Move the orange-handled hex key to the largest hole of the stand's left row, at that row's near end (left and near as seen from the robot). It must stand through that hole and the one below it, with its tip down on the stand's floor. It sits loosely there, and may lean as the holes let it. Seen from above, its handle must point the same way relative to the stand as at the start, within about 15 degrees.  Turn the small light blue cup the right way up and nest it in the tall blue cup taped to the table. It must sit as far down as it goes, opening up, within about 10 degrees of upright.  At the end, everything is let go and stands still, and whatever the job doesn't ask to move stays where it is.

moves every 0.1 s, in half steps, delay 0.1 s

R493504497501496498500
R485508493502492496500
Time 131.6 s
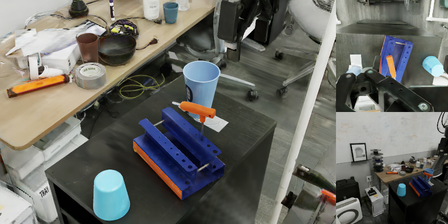C541 R535600402502599489438493422088e627507339

R467520485503484488500
R452528480505476485500
R433536478508466477500
R422540478509460475500
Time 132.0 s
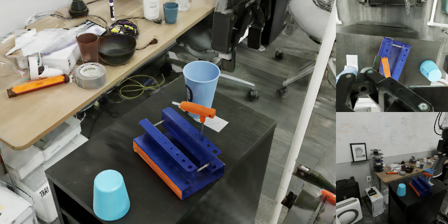C541 R531604398509599491445497416088e622506341

R431532487507468479500
R427534487506466476500
R425534490506466476500
R435526493507470479500
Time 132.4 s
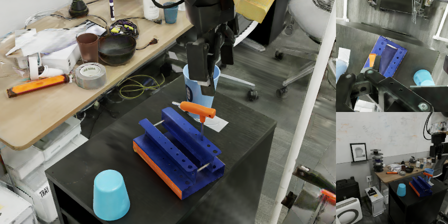C541 R521610393520598497461506408088e611503347

R429530488506468476500
R426532484507464475500
R438524487505470478500
R436526482504468476500
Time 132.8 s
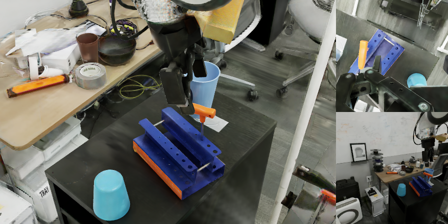C541 R512615390529596505477512403088e598503353

R431528482506468472500
R442520487506472476500
R433526483507470475500
R428530480508466473500
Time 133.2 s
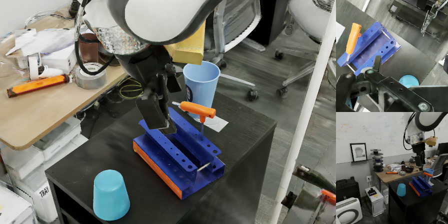C541 R504620386537592512493516401088e585506358

R439522485506472476500
R431526482507470475500
R427530482508468473500
R436522486506472476500
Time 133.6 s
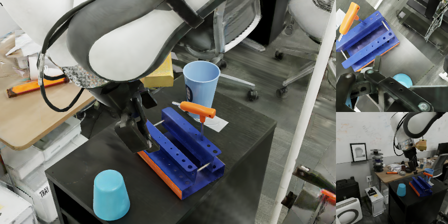C541 R495625383543587522511519402088e572510361

R429526481504470476500
R425528481505466474500
R435520488506472476500
R429526483507470475500
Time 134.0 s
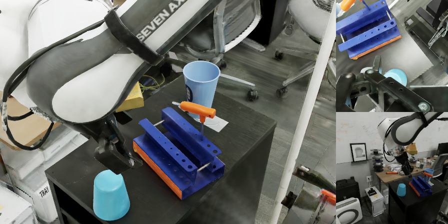C541 R486631379548582531528520406088e559517362

R424530479508466473500
R432522485506472476500
R426528480506470476500
R421530480507468475500
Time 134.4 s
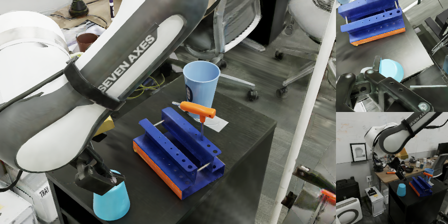C541 R478636375550576541544519412088e548527360

R432522485506472476500
R429530483507468475500
R428538485508464473500
R436552495510460469500
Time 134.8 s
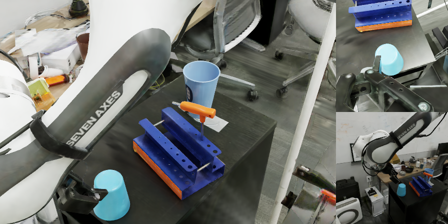C541 R469641372550569552560516422088e538538356

R448566503512458468500
R468574516512460468500
R484570526511464472500
R493556530509470475500
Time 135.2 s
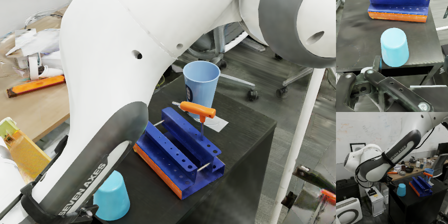C541 R465653371547560565577509437088e531549352

R492530527507480484500
R489520524505482489500
R488514521504482491500
R490516517503482493500
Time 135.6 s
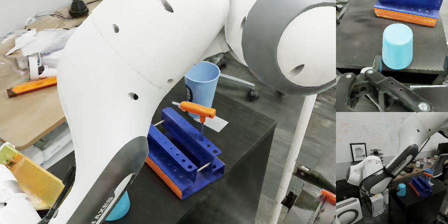C541 R466659374545555571583504444088e529554351

R493518516503484493500
R495516515505486494500
R496512514504488495500
R494510513504488495500
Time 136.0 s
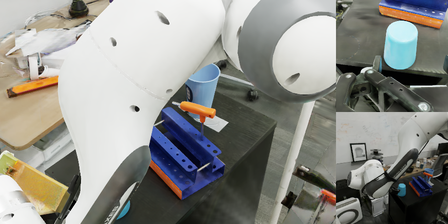C541 R466662375543552574586502449088e528555350

R493510515502488495500
R493510515502488495500
R494508513502490496500
R493502510503492497500
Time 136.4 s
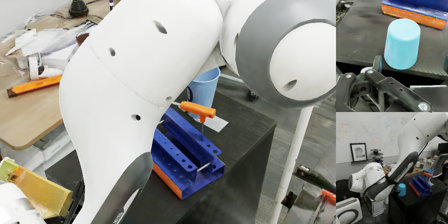C541 R466665376542551575588500452088e528556350

R493498510503494499500
R491494509503494499500
R491494509
R492494507
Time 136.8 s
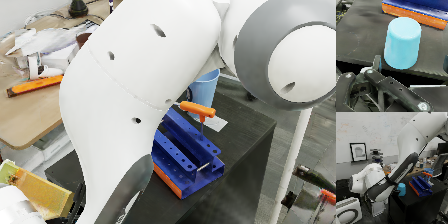C541 R466665377541551576588499453088e528557350

R493494506
R497496503
R497496501
hold
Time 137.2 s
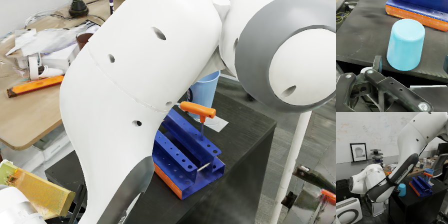C541 R465665377540550577589499454088e528557349

hold
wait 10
R506506505
R509512509
R516528518
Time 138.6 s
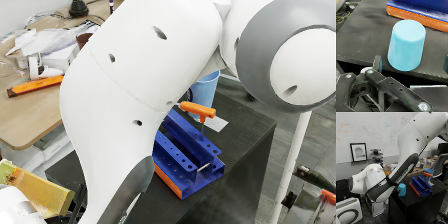C541 R465665378540550577589499455088e528557349

R522540525
R528552535
R531556538
R524546530
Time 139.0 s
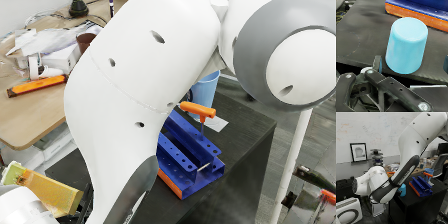C541 R469670382540550577589498455088e528557351

R522538530
R518530528
R516526527502502505500
R516520527502502505500
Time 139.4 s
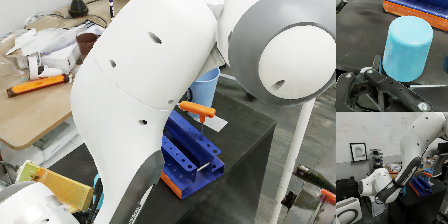C541 R472674386540550577589497455088e528557353

R513514524502502505500
R512508521502504505500
R511504518500502504500
R509502515500502504500
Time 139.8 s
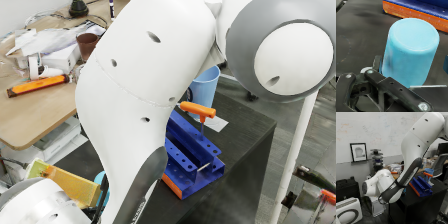C541 R474676390540549577589497455088e528557355

R509500515500502504500
R509500515502502505500
R506502511502502505500
R503502508502502505500
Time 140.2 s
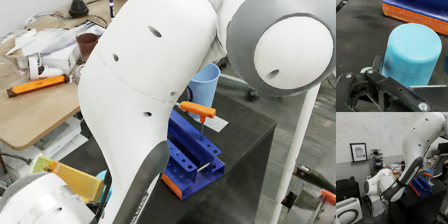C541 R475676392540549577589497455088e528556355

R501502503499502506500
R500502500499502506500
R500502500502502505500
R502502501502502505460
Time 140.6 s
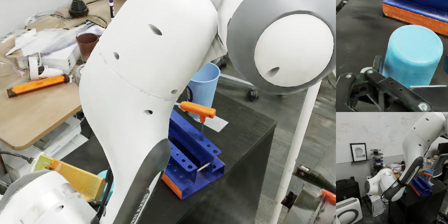C541 R475676392540550577589498455088e528555356

R502502501500502504460
R501502498501502503460
R501502498499502502460
R499500497499500502460
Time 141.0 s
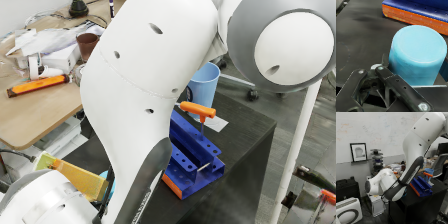C541 R475676393540550577589500454069e529555356

R499500497500500500460
R499500497498500499460
R501502498
hold
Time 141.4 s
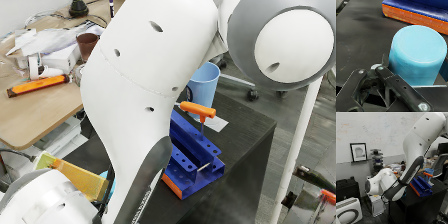C541 R475676392539550577589500454069e529554357

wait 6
R501494498496498500490
R501486498491498500490
R500474500481494503490
R498462504472492505490
R496458509461488504490
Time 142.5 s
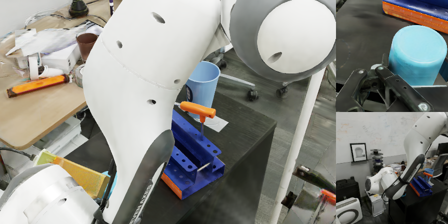C541 R474675392537556574590498456069e531551359

R498456514454488505490
R502462516449486506490
R504470515447486507490
R505474513447486507490
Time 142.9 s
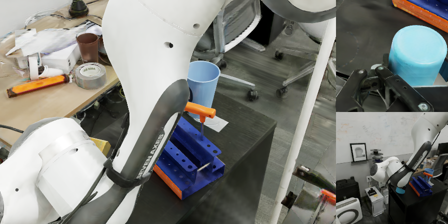C541 R471671394530573561593492464069e538541367

R504478511447486507490
R500480509447486507490
R499482508447484507490
R496488509447484507490
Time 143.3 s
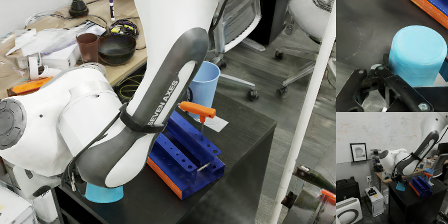C541 R471669397523588541596487474069e546533377

R493492510447484507490
R491500511447484507490
R488504512446484508490
R485508513446484508490
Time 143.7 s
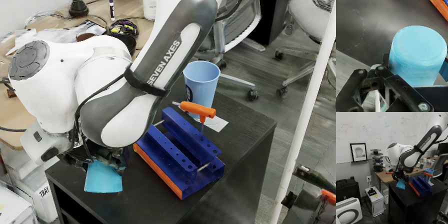C541 R470668399518597518598485485069e552531386

R482514511446484508490
R478518510445484510490
R469522510443484509490
R464524512442486511490
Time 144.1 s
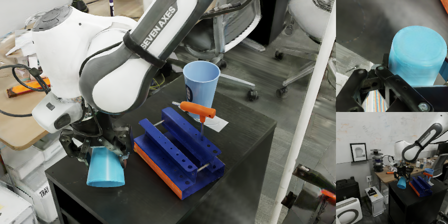C541 R470669402514599495599486497069e557534395

R461524513441486509490
R466526513441486509490
R465526510439484508490
R467534505441484509490
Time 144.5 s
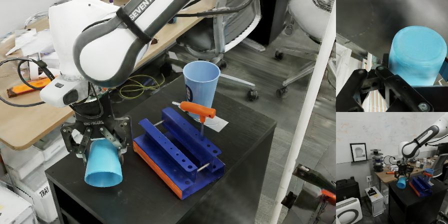C541 R468671404511595471599491507069e560542406

R471536502447486507490
R472538498454490505490
R475534497461492504490
R476530494468494503490
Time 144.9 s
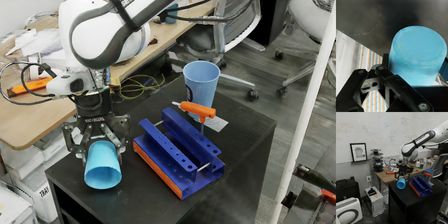C541 R467675406510587453599496514069e560553413

R478526495472494503490
R483522494475494502490
R486520496479496502490
R488518497484498502490
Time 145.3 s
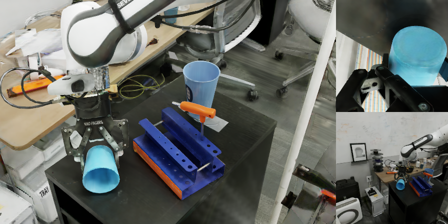C541 R465678406510583445599499517069e559560416

R491514496487498501490
R492510494489498500490
R494506493489498500490
R494506493492498499490
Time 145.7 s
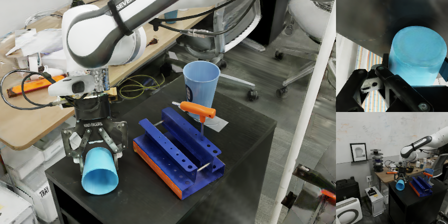C541 R465679406510582444599500517069e558563417

R496506494492498499490
R496506494492498499490
R495508496494498499490
R495508498
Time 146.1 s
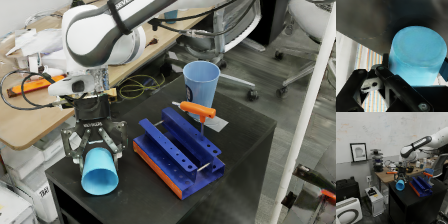C541 R465679405510580441598500518069e558564417

R496506500
hold
hold
R503500503
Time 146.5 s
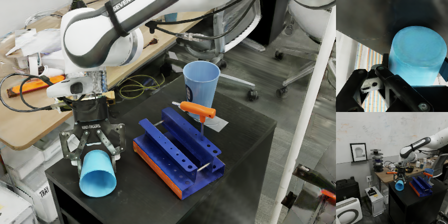C541 R464680405510580440598501518069e557566417

R505500504
R505500502
R505498502
R505498502
R505498502
R505498502
R505498502501500498519
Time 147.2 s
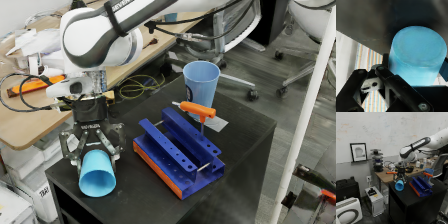C541 R464680405510580441598501518069e557566416

R504498500501500498519
R504498500501500498519
R502498496500500500513
R502498496
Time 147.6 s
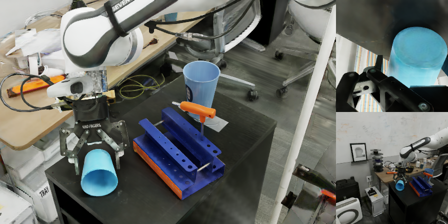C541 R464680405511580441598500518088e557566416

R502498496
hold
hold
hold
hold
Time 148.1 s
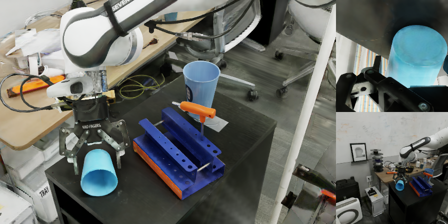C541 R464680405511580441598500518088e557565416

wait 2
R498492505
R498486510
R496470518502502501500
R496456524504500502500
R495442520513500501500
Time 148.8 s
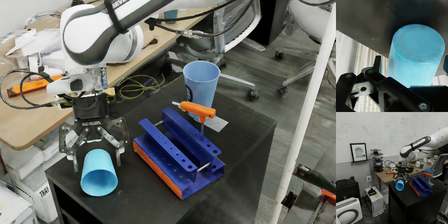C541 R464677407510581442598500518088e557563416

R496434514519500502500
R501434494533500504500
R502440481543502506500
R510450469553500509500
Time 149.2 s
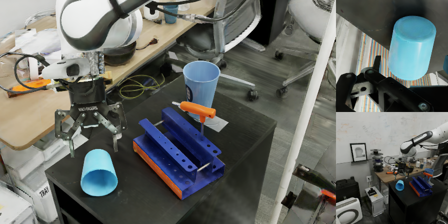C541 R462668409508587451598501518088e559553412

R516456465558500507500
R519466463562500508460
R517472462562500508460
R517482462563500511460
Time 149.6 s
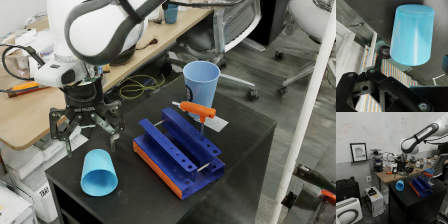C541 R463663403504597475598500518075e561538403

R515488463563500511460
R513490462562502513460
R508490458562502513465
R505488456560500514474
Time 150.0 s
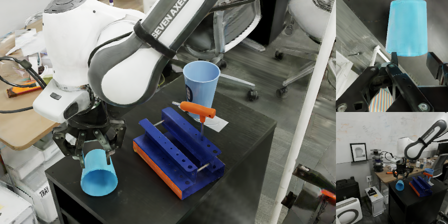C541 R466663398501600505598498518038e560528390

R500488452559500516484
R496490454558498517493
R493496457555498518500
R491504463555498518500
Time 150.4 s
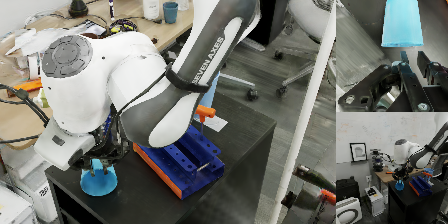C541 R468662393496594535598497518022e557523377

R491510472556498517500
R487514481557498515500
R483520484557498515500
R478530486554498516500
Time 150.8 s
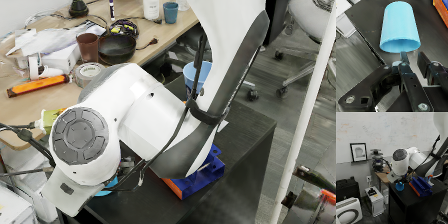C541 R470662391492580560598497517022e553523367

R474538484554498516500
R470542484552496517500
R464542483548496515500
R460542482540494514500
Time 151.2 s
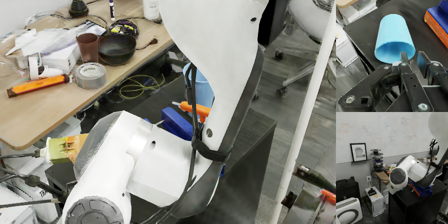C541 R472664391489560579599497516022e546528360

R460540482537494515500
R460540482537494515500
R460536482527494512500
R462536478521494512500
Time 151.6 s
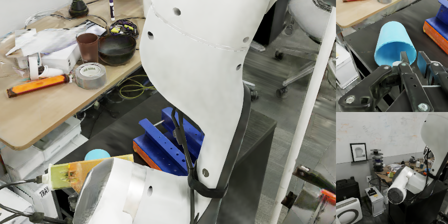C541 R471667391488545589599496515022e540535355

R463532479516494509500
R464526482511494509500
R465524480507492510500
R467524481505492509500
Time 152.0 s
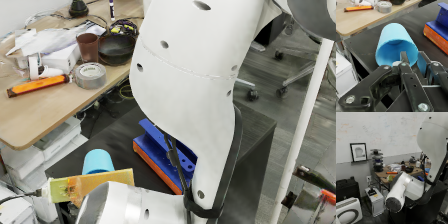C541 R471668391488539591599496515022e537539352

R468524479503492508500
R471524478501494507500
R476522480501494507500
R485518484
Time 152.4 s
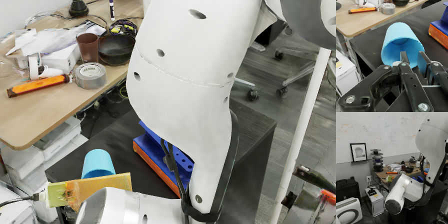C541 R468669390484538591598499517022e536541351

R492510490
R497502497
hold
R502494501
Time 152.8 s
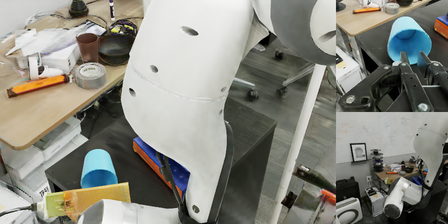C541 R466671389483537591598500519022e534543351

R504496502
R504496502
R505496502
R505496502
R505496502
R504496502
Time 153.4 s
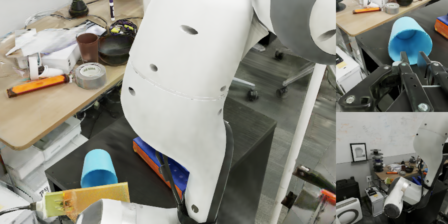C541 R466671389483537591598500518022e534543351

R504496500
R503496499
R503496499
R503496499
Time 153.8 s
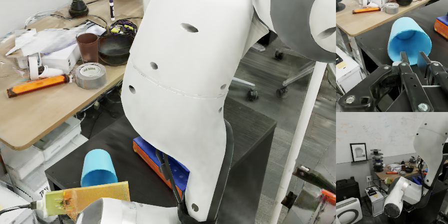C541 R466671389483537591598500518022e534543351

hold
hold
hold
hold
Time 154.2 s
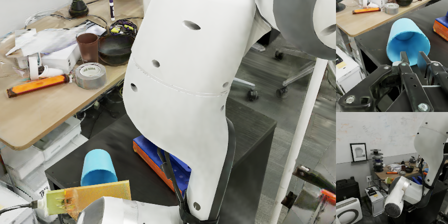C541 R467670389483537591598500518022e535542351

hold
R498506505
R499508513
R496516529499502497500
R494522541
R494522537
R490528537
